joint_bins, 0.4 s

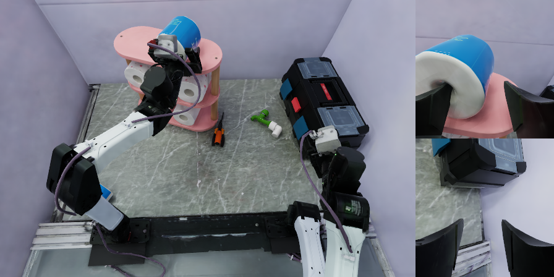R joints -13 19 42 -51 14 -36, 153 -401 229, 80 -42 -43, -9 -79 61, 55. L joints -36 91 74 35 -21 -3, 452 56 417, 92 -22 32, -28 -95 16, 74. Camera -155 12 860, 53 -3 -85, -4 -100 1

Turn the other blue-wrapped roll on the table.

128 128 128 128 128 128 161 119 103 107 126 121 128 254
